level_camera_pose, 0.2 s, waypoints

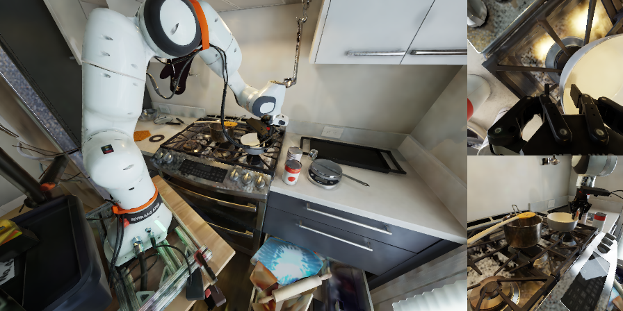R 162 465 702, -5 100 7, -45 -8 89, 40. Camera 570, -1 59 81, 100 2 0
R540616425495600507455492589040

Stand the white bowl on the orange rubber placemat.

R539618426495599510455489588040
